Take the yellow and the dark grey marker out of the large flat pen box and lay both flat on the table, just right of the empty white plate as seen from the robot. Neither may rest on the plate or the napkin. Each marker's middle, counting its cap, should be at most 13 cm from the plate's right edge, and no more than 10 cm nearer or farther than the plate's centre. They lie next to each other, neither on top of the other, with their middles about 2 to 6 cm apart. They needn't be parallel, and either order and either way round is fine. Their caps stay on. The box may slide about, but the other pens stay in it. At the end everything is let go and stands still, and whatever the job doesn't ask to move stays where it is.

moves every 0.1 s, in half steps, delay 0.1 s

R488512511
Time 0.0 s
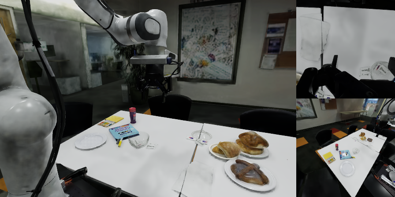C516 R502551409493599485409500541088e424448339

R478524522
R453546543503494499500
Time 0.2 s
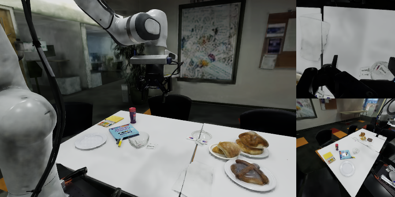C516 R502551409493598484409500541088e424448340

R433566563505490498500
R414586582509484499500
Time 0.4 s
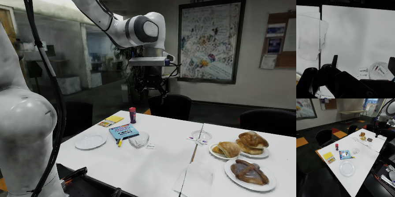C516 R498555412494599484407500538088e425448341

R402596591511480498500
R397602593513476498500
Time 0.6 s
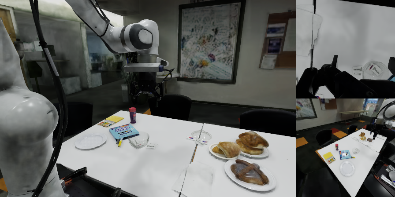C516 R492561419495599486405500532088e425448343

R398604591513476498500
R398604591513476498500
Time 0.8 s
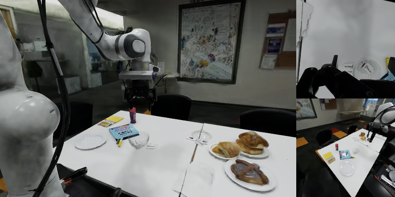C516 R484569426497599489403500525088e426448346

R401604590513476498500
R401606590513476498500
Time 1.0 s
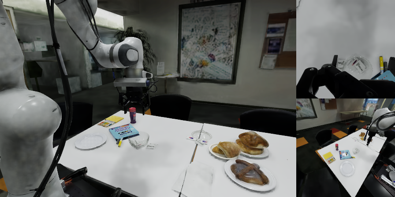C516 R477576433498600491402500518088e427449350

R403608589513476498500
R406610588513478498500
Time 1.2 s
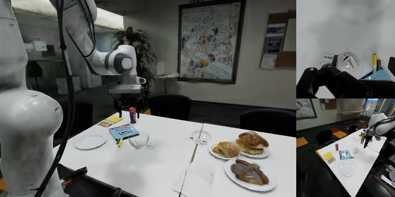C516 R468586441500600495400500508088e428450357

R409612585513478500500
R424604573508486501500
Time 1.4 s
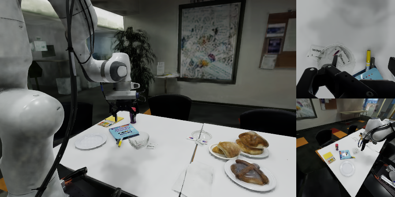C516 R462592446500600498400500503088e430452362

R436596562506494500500
R459574549
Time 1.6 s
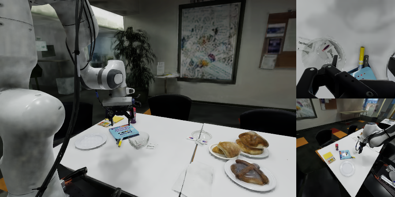C516 R456599450500600499400500500088e431454369

R475554540
R490530528
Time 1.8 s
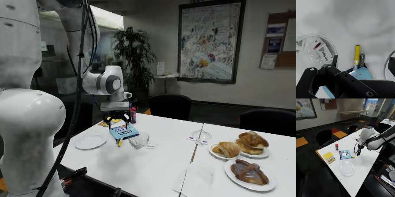C516 R453604452499600499400499500088e432456373

R499514521
R501502515
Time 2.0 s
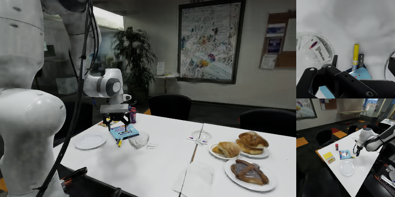C516 R453606453499600499400499500088e433457376

R500498513
R500498511
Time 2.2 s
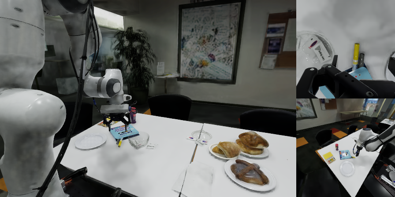C516 R453606454499600500400499500088e433457376

R499498508
R500500506
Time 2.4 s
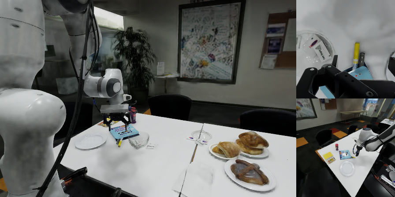C516 R453606454500600500400500500088e433457376

R499500504
hold
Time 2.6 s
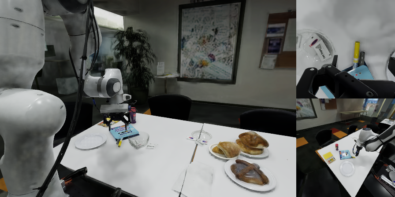C516 R453606455500600500400500500088e433457376

hold
hold
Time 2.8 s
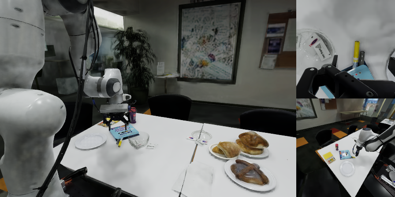C516 R453606455500600500400500501088e433457376

hold
R501518503500500500460
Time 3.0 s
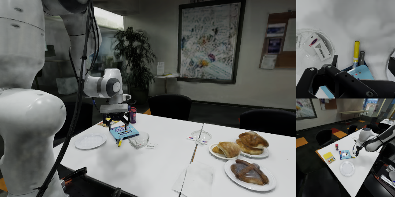C516 R453606455500600500400500501088e433457376

R501536504500500500460
R501556504499500502460
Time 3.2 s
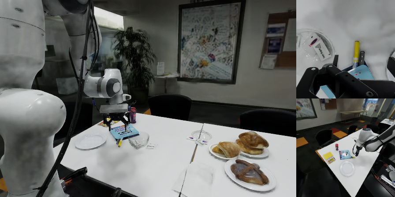C516 R453607455500600501400500500076e433458377

R500572506497502501460
R502580507497502501460
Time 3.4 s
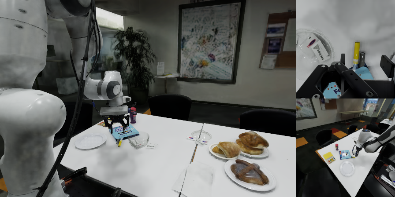C516 R452612455500600500400500501057e434460380

R504584508498502499470
R504576506500500500480
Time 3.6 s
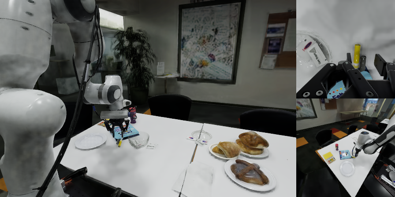C516 R452619455499600500400499501032e436464386

R504568506500500500489
R507550505
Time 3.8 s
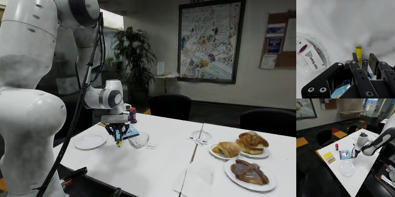C516 R452623455499600500400499501026e437466388

R507538505
R507524505
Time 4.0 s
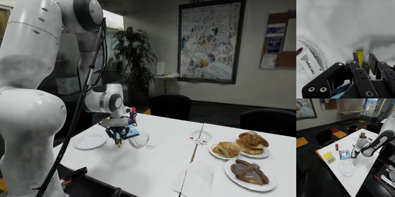C516 R452627455499600500400499501026e438468391

R506516502
R506508502
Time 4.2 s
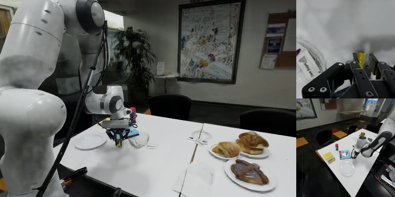C516 R452628456499600500400499501026e438470392

R506504500
R506500500
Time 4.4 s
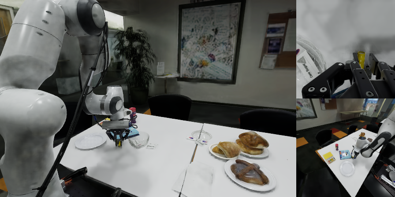C516 R452629456499600500400499501026e438470393

R507500498
R505500498
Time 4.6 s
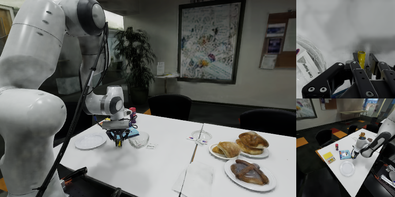C516 R452629456499600500400499501026e438470393

R505500498
R504500499
hold
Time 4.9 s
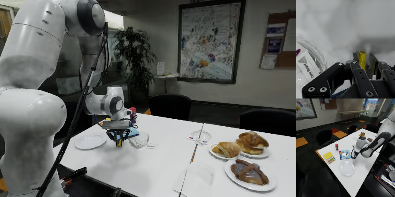C516 R453629456499600500400499501026e438470393

hold
hold
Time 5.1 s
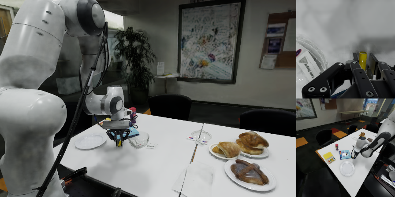C516 R453629456499600500400499501026e438470393

hold
R500498500500500500474
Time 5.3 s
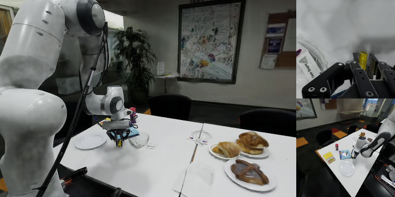C516 R453629456499600500400500501026e438470393

R500498500500500500474
R500498500500500500477
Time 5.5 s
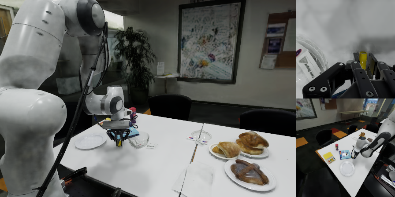C516 R453629456500600500400500501014e438470393

R500498500500500500486
R500498500500500500487
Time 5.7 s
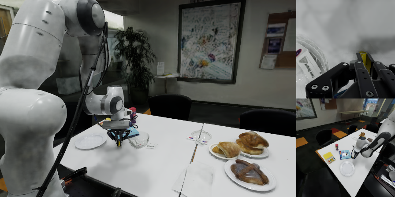C516 R453629456500600500400500501014e438470393

R501498498500500500487
R500496494496500499490
R500494487490500499490
R499494468490500499490
R497494448491500501490
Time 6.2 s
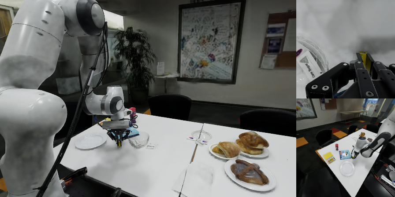C516 R453629456500600499400500501014e438470393

R497494418491500501490
R495494392493500502490
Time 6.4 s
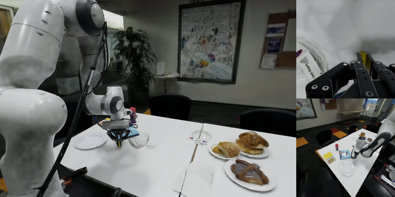C516 R453629453501600498400501501014e437469392

R496490373493500502490
R493486368
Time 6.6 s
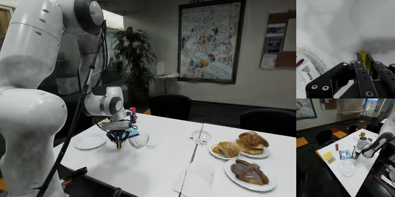C516 R453629448501600497400501502014e437468391

R487460368
R481434373499500502490
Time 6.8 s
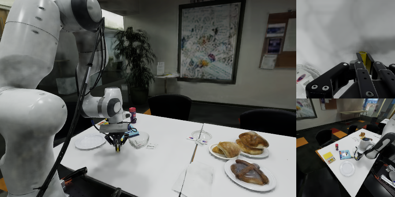C516 R453629439500600495400500503014e437466388

R455424406502518501490
R431422436504534501490
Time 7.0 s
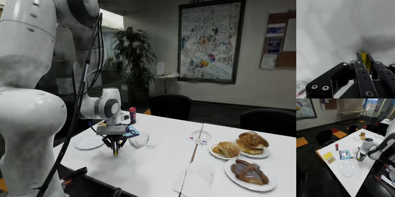C516 R451626432500600495400500505014e435462383

R408440468504550501490
R390458487502558501490
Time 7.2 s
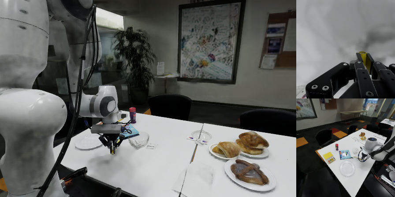C516 R446621430500600496401501516014e432459378

R384478498499562502490
R384490504499566502490
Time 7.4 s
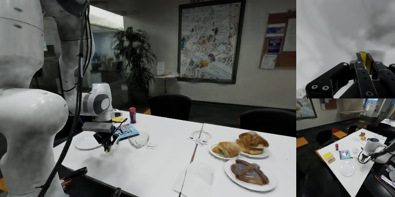C516 R438620431500600497405501530014e429457377

R394506505499554502490
R402518506499542502490
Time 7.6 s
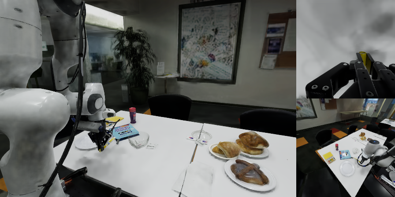C516 R430620432499600497410501544014e425457377

R430532501499526502490
R453544501499514502490
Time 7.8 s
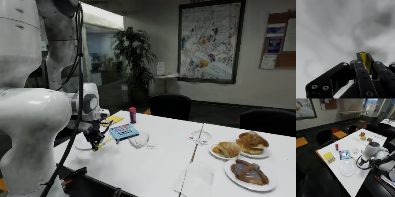C516 R423620433499600498414501551014e423458379

R479546499499508502490
R491544501499506502490
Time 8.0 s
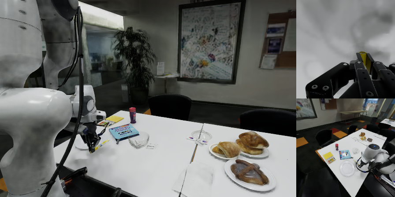C516 R421623432499600498415500552014e422459381

R497536501
R497526503
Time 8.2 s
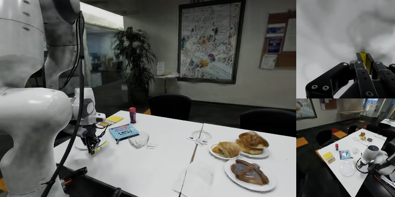C516 R421626432499600498415500553014e422461384

R497516501
R497510501
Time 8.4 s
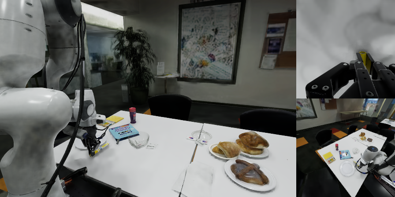C516 R421628432499600497415500553014e422462386

R497506501
hold
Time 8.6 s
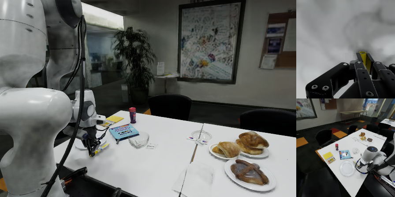C516 R421628432499600497415500553014e422462386

hold
hold
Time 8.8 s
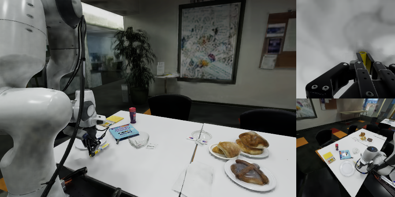C516 R421628432499600498415500553014e422462386

hold
hold
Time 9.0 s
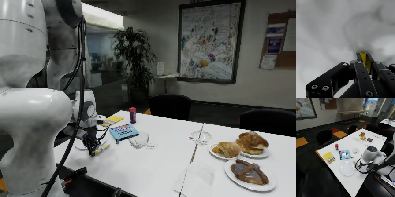C516 R421628432499600497416500555014e422463387

hold
hold
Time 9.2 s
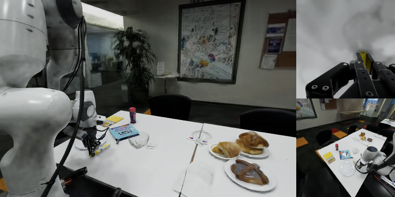C516 R420628432498600497416500555014e422463387

hold
hold
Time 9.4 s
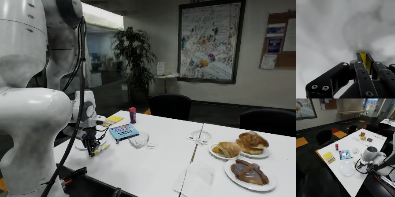C516 R420628432498600497416500554014e421463387

hold
hold
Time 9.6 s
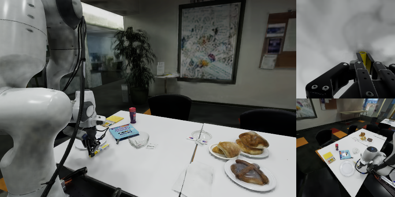C516 R420628432498600497416500554014e421463387

R503498499500500500514
R503498499500500500513
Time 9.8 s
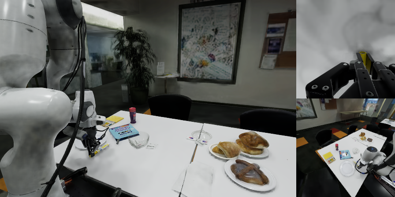C516 R420628432498600497416500554014e421463387

R503498499500500500513
R503498499500500500505
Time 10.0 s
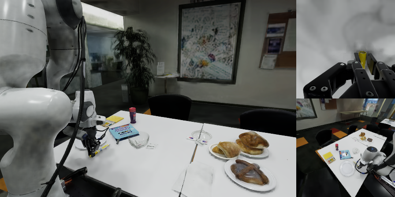C516 R420628432498600497416500554027e421463387

hold
hold
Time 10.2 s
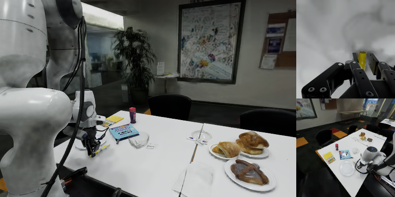C516 R420628432498600497416500554027e422463387

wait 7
R500486500
R500474500
R500454500
R499436496
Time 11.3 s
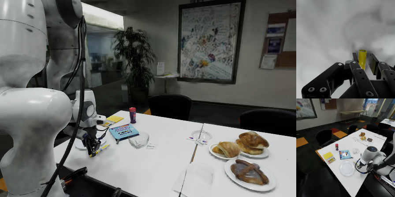C516 R420627434498600499416499554027e422462385

R510412501496494499500
R520394509497488497500
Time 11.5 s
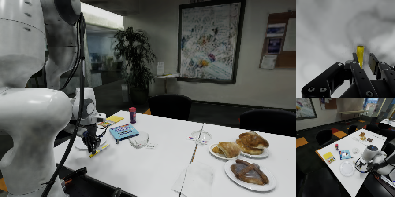C516 R421623435498600498416499553027e422459381

R542404532496470492500
R562420552496456488500
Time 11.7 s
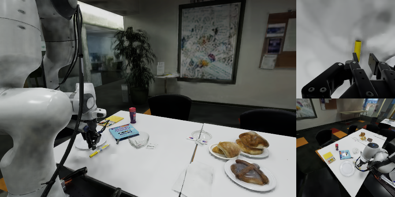C516 R422616437499600499413500549027e422456376

R577452570495446483500
R586478581496442482500
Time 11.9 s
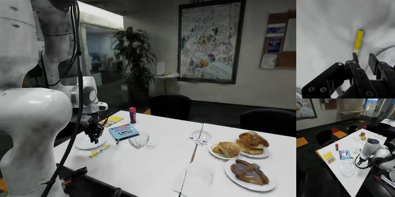C516 R426610442502600499407502537027e423455372

R587500585494440481500
R586514587494440481500
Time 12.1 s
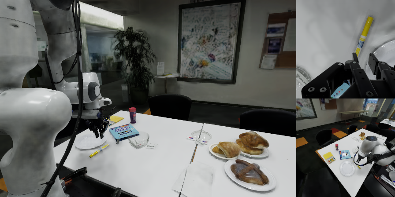C516 R432608448507600501403506523027e424455373

R580524585493452485500
R577528582492464487500
